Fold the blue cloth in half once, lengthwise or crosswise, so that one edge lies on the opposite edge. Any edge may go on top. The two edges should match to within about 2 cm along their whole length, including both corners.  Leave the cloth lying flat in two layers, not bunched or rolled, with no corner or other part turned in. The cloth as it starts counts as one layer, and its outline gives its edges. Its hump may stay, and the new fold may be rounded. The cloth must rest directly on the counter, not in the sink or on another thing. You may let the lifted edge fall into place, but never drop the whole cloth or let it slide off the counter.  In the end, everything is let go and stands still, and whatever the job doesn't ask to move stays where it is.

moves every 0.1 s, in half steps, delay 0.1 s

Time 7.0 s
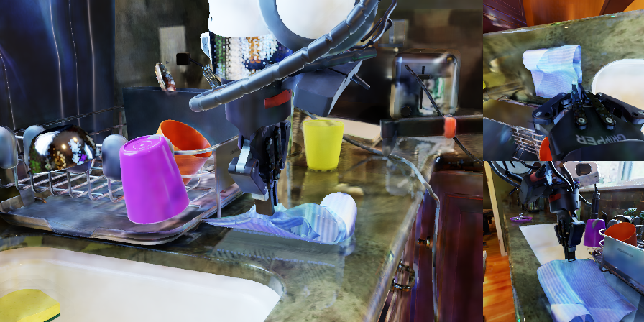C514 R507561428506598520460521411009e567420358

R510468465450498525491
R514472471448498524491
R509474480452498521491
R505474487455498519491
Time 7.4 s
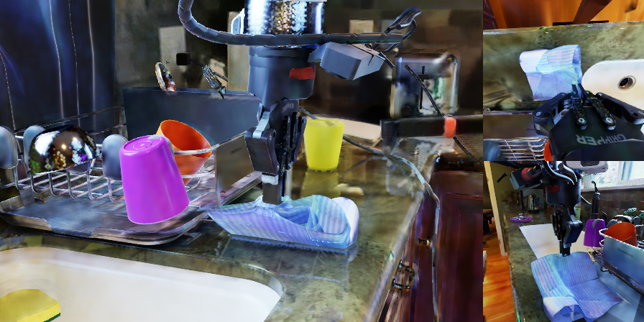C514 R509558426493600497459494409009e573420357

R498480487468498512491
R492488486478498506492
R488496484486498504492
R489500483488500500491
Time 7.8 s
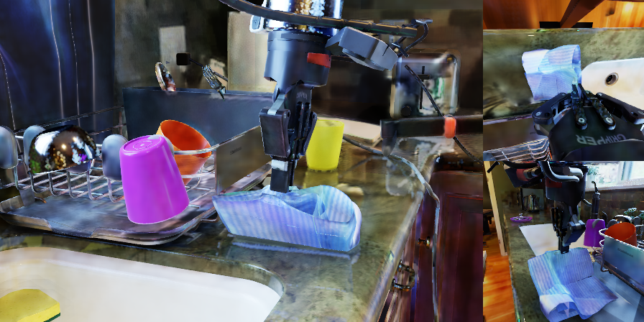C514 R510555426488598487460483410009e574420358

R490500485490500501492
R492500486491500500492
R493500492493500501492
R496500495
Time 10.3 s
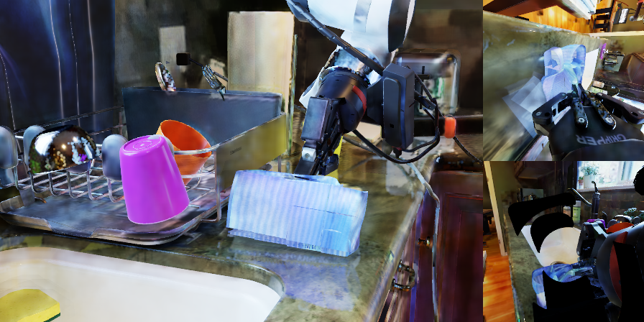C514 R519557444459552425481415451008e546447403

R509518521481500505492
R510518519481500505492
R511518517481500505492
R510516515486500501492
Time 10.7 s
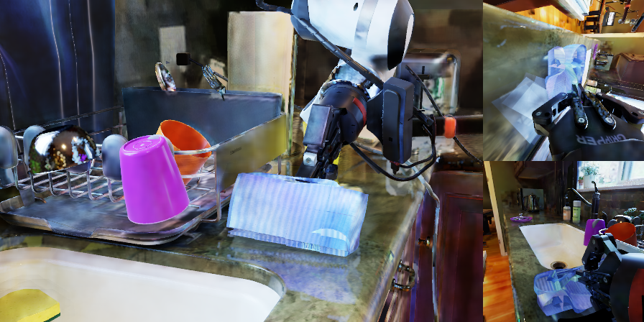C514 R519559447457544421485410458008e546454410

R508514511491500500492
R506508506495502497527
R504504502496502498527
R504500502497502496526
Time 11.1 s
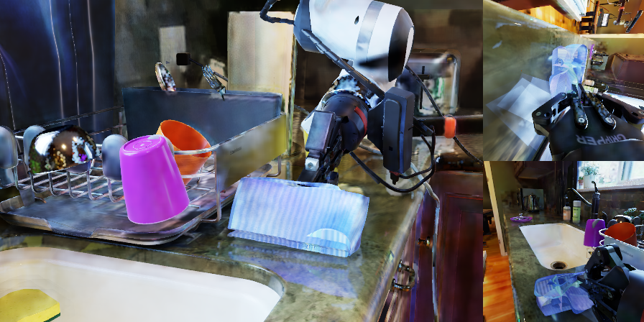C514 R520561448457541420487409461019e547457413

R504500500497502496517
R506500501497502496507
R505502498
R505502498
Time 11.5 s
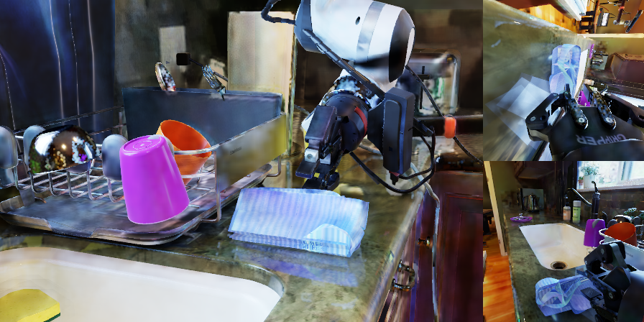C514 R520560448456540420487409461035e547458413

R504502497
hold
hold
hold
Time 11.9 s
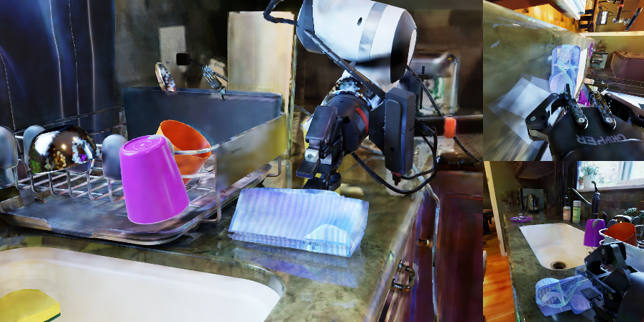C514 R520561448456540420485409462035e548458413

hold
hold
hold
hold
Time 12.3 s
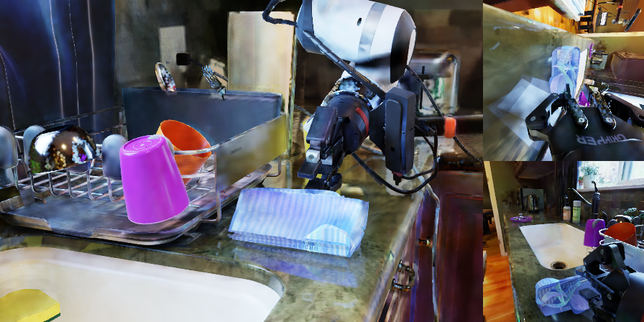C514 R520561448457540419485409462035e548457413

hold
R502488513509498496500
R504478525516496491500
R493454533529494484500
R481432538539492478500
R470414529546492475500
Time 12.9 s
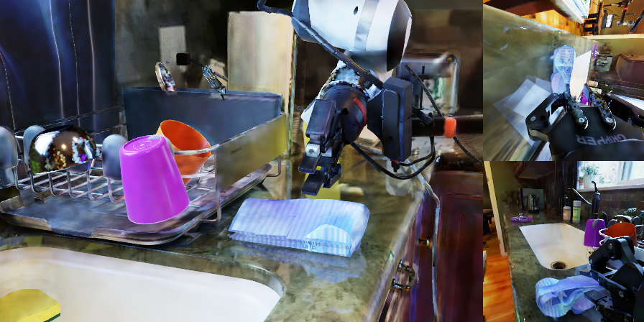C514 R520557453462550422481414453035e547453409

R463406518549492474500
R468410500545492477500
R478418490541494479500
R493448484527498488500
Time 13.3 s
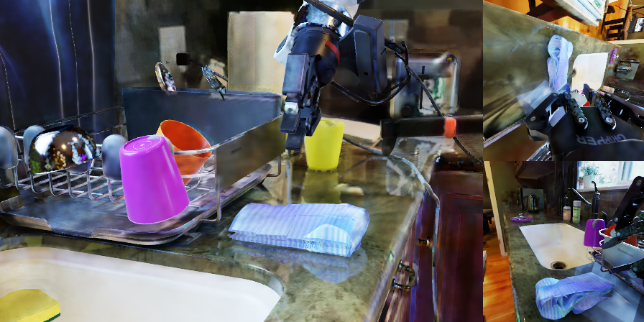C514 R514543457476572435474431433035e546442398

R503476481515502494500
R510498482507504499500
R514512487
R510514490
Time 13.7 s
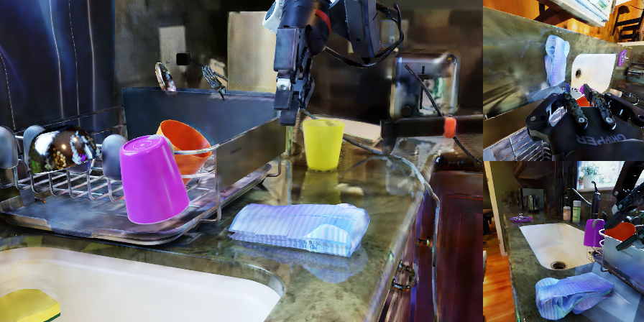C514 R514539456478576439472436429035e548436391

R506510489
R502502492
R499498493
R497494496
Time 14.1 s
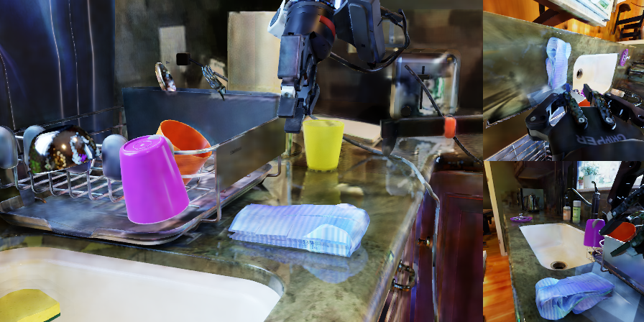C514 R515541455478577440471436429035e548436391

R498496499
hold
hold
hold
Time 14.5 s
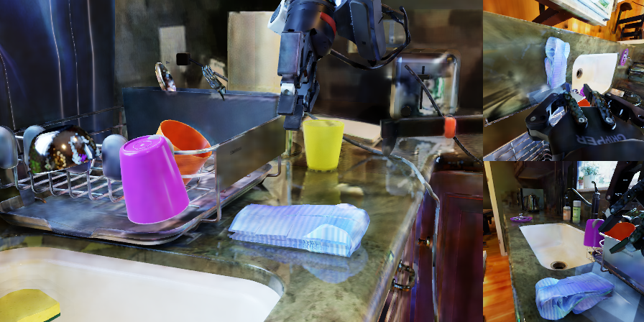C514 R514540455477577441471436428035e549435390

hold
hold
hold
hold
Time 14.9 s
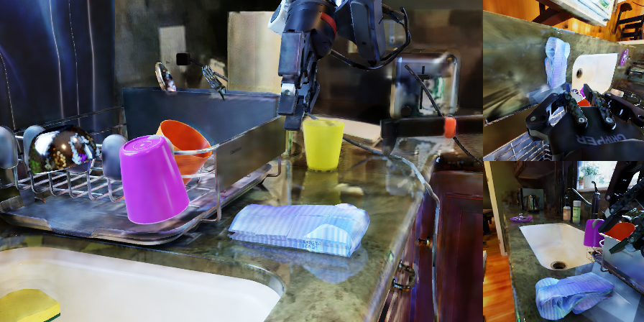C514 R514540455477577441472436428035e549435390

hold
hold
hold
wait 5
R498498504
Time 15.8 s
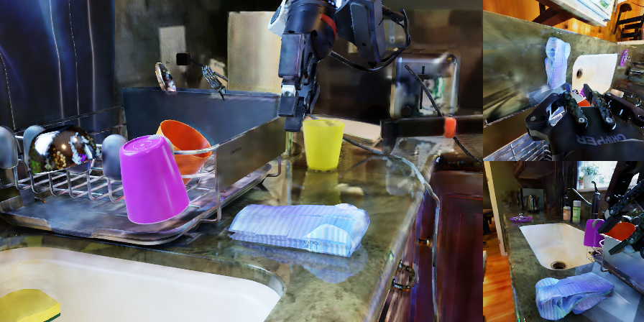C514 R515540455477577440472436428035e549435390

R498498504
R498498504
hold
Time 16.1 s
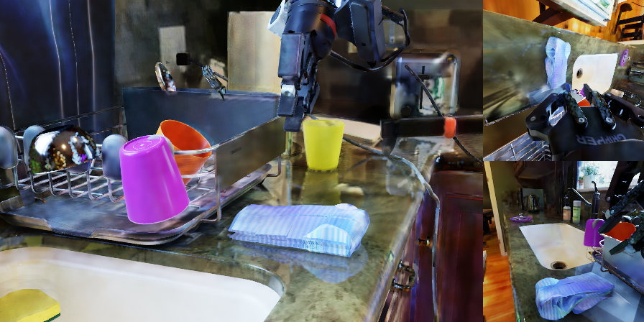C514 R514540455477577440472436428035e549435390

done
